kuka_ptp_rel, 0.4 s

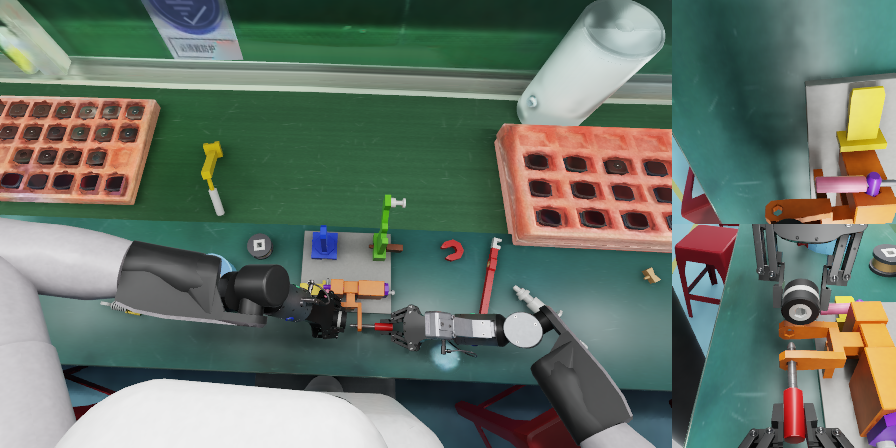R joints -36 55 -4 -108 17 -14 59, 186 -137 68, 1 87 -49, 100 -3 -2, 15. L joints -76 37 109 -125 119 -46 4, 197 -35 104, -7 -50 -87, 99 -10 -3, 34. Camera 142 -32 841, 33 1 -94, 4 -100 0

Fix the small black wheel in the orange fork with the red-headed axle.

R: PTP_REL {A1 -0.05, A2 1.60, A3 -0.92, A4 -0.07, A5 0.89, A6 -0.51, A7 -1.35}
R: GRIP(0.0)
L: PTP_REL {A1 2.10, A2 -0.65, A3 -1.45, A4 -0.70, A5 -2.52, A6 -1.47, A7 -4.51}
L: GRIP(17.8)
